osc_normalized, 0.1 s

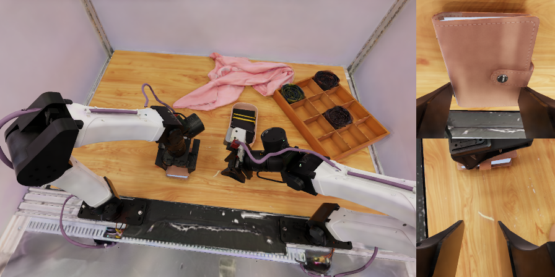R 150 -27 99, 14 87 -48, 99 -16 -1, 41. L 156 127 35, 14 2 -99, -3 -100 -2, 75. Camera -116 -3 714, 50 5 -86, 11 -99 0

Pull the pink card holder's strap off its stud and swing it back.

[0.000, 0.000, 0.000, 0.000, 0.000, 0.000, 0.10, -0.005, -0.019, -0.005, 0.001, 0.000, -0.025, -0.57]
